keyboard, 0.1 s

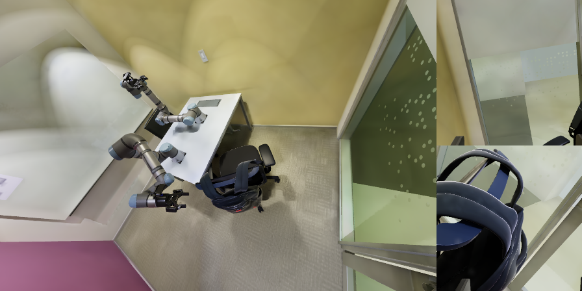R -499 658 184, 91 42 2, 23 -46 -86, 87. L -846 294 1128, 93 14 -35, -37 16 -92, 87. Camera 978, -34 74 58, 91 42 0

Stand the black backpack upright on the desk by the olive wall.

R> d5 f4 w1 q1 l2 x39
